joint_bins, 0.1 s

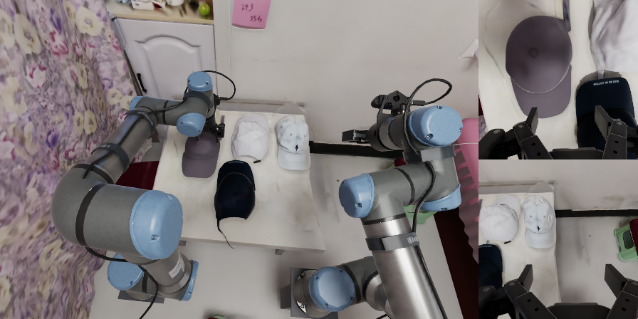R joints -72 -55 -111 -76 82 15, 381 -355 439, 49 1 -87, 1 -100 -1, 88. L joints -94 -97 -105 -68 90 -3, 504 138 194, 0 0 -100, -3 -100 0, 72. Camera -93 -24 1082, 50 3 -86, 9 -100 2

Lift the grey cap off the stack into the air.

128 128 128 128 128 128 255 132 121 133 131 128 132 254
